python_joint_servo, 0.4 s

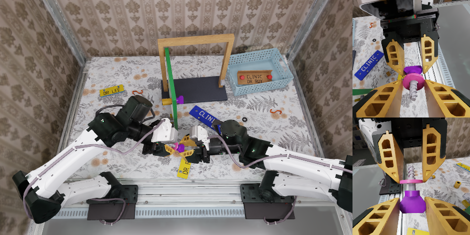R joints 59 57 31 10 -28 -4, 106 22 229, 3 96 -26, 100 -6 -7, 33. L joints -46 58 60 -54 36 40, 109 57 254, -8 -76 -64, -99 12 -2, 31. Camera -181 22 950, 49 3 -87, 0 -100 -3
right.servo_j([1.038, 0.995, 0.535, 0.166, -0.487, -0.069])
right.gripper.move(0.033)
left.servo_j([-0.808, 1.020, 1.054, -0.950, 0.628, 0.695])
left.gripper.move(0.031)

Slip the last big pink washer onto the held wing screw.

right.gripper.move(0.000)
left.servo_j([-0.827, 1.032, 1.040, -0.912, 0.623, 0.672])
left.gripper.move(0.000)
